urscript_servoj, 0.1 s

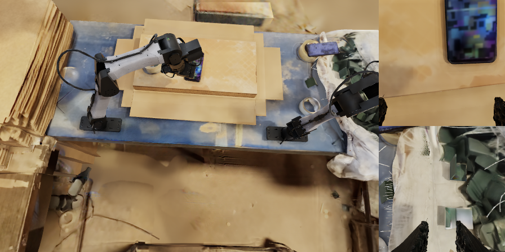R joints -67 95 84 -62 -34 -61, 229 -754 166, 61 0 -79, -1 -100 -1, 26. L joints -67 120 124 -84 -14 -57, 212 78 166, 29 -5 -95, -15 -99 0, 94. Camera -285 22 996, 29 0 -96, 5 -100 1
servoj([-1.1754, 1.6628, 1.4632, -1.0738, -0.5979, -1.0718]) # right
rq_move(185) # right
servoj([-1.1709, 2.0996, 2.1657, -1.4661, -0.2518, -0.9965]) # left
rq_move(1) # left

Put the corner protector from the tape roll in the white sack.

rq_move(184) # right
servoj([-1.1701, 2.1093, 2.1672, -1.4646, -0.2656, -1.0024]) # left
